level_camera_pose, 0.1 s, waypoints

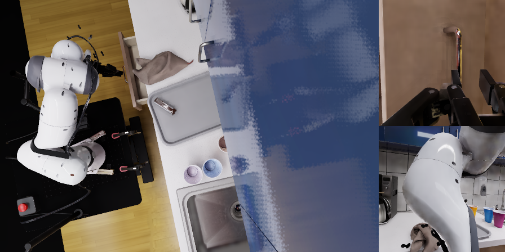R -407 1291 389, 84 53 -7, -54 83 -13, 27. Camera 1362, 0 100 6, 100 0 0
R398823347584553493446583487027

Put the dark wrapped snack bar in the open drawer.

R399822346585552491447584488034
